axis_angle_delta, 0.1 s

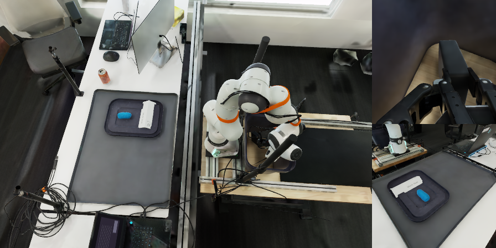R -285 -33 99, 24 -58 -78, -92 -39 0, 27. Camera 162 598 1485, 2 -45 -89, -100 -7 1

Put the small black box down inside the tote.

position: -0.3 1.6 -2.0; rotation: 0.94 0.35 0.00 4.3; gripper: 0.0
